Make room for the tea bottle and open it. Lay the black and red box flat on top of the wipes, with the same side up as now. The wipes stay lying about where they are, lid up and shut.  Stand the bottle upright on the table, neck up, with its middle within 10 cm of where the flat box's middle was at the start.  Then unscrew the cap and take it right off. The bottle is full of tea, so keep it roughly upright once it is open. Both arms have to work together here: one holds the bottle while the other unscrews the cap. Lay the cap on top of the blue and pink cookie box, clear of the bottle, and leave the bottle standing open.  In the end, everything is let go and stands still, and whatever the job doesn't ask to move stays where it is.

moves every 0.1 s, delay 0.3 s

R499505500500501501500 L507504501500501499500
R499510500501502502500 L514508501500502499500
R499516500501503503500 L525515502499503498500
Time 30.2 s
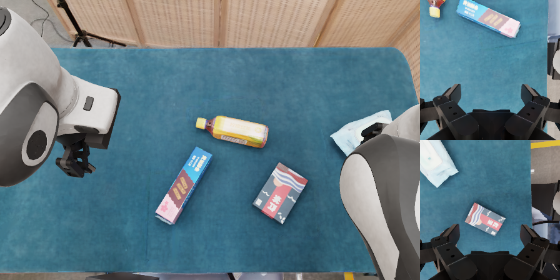C568 R569640286501600500488500401085e552556169 L443641302500600500488500401085e429556185

R498519500501504503500 L529517504499504498500
R498520501501504503500 L531518505499504498500
R498520501502504503500 L529517504499503498500
R498520500502504503500 L529517503499504498500
R498520500502504503500 L529517503499504498500
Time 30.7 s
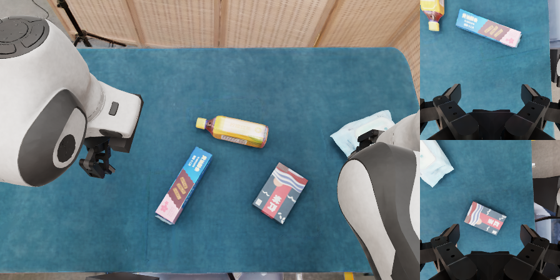C568 R568647286497600501483501402085e552556169 L453647303503600499482499402085e429554189

R498520501501504503500 L530517503499504497500
R498520501501504504500 L530517504499503497500
R498519501501504504500 L530517504499504498500
R498519501502504503500 L530517504499504498500
R497520501502504503500 L531517504499504497500
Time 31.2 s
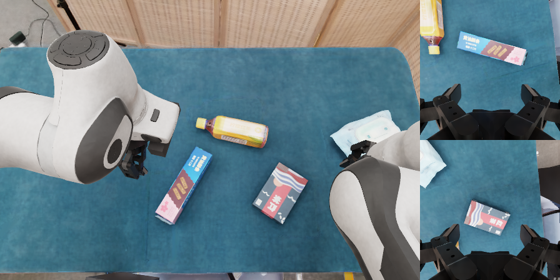C568 R567657286492600504475502403085e553555171 L468656304506600497475499403085e430551199

R496521500502504503500 L529516504499504497500
R497520500501504504500 L530517503499504498500
R497519501502504504500 L530517503499504498500
R498519502502504504500 L530517503499504498500
R497520501502504503500 L530517504499504497500
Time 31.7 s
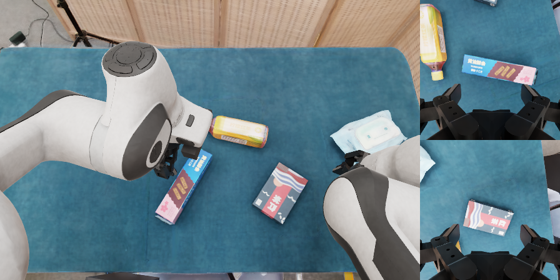C568 R566667285486599507468502405085e555553176 L484664306510599495467498405085e434548212

R497520500501503503500 L530517504499504497500
R497520501501503503500 L530518503499504498500
R498520501502504503500 L529518502499504498500
R498520501502504503500 L530518502499504497500
R497520500502504504500 L528519502499504497500
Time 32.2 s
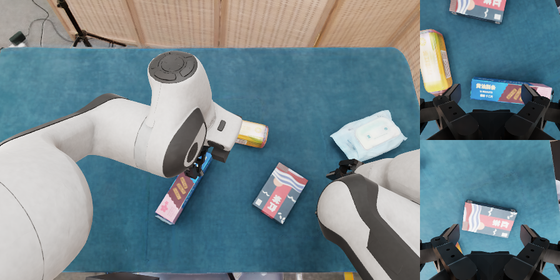C568 R564677285481598510461502408085e558551182 L499673307513599493460498408085e440548225

R497520501501504504500 L528520502499504498500
R498520501502504503500 L528521500499504498500
R497520501502504503500 L528521500499504497500
R497519500502504503500 L527522499499504497500
R498520501501503503500 L526523499499503498500
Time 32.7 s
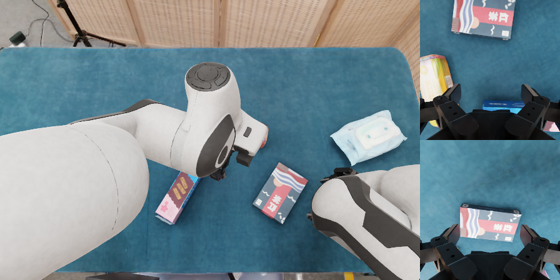C568 R563687285476596514453501412085e562549193 L514683308516598490453499412085e448551238

R500511502 L516514499
R500510502501502502500 L513512498499502499500
R499510501502503502500 L511512498499503498500
R499514500501502502500e493501524 L515516496499502498500
R500508502e491501517 L510512499
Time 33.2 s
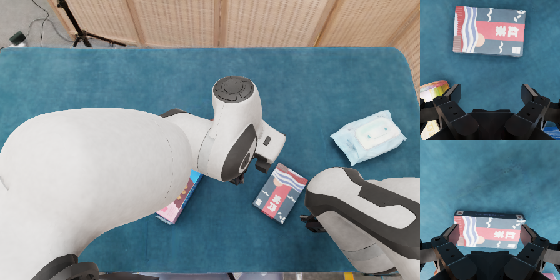C568 R562696285472595517448500414085e564548206 L525693307519597488448499415085e455556248

R499504503501501501500 L506507498500501499500
R500504500 L506506498
R499507499500501501500 L506509497499502499500
R500506501 L506509498
R500505502501501501500 L505506499
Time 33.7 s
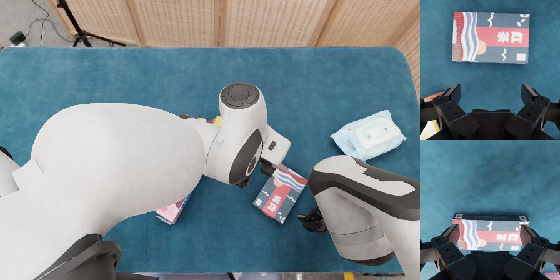C568 R562700285470593520445500416085e562549213 L530698306520597487445500416085e458559252

R499505500 L505506498
R500505500 L505507498500501499500
R500504501500501501500 L505507498
R500502501 L503504500
L502501500
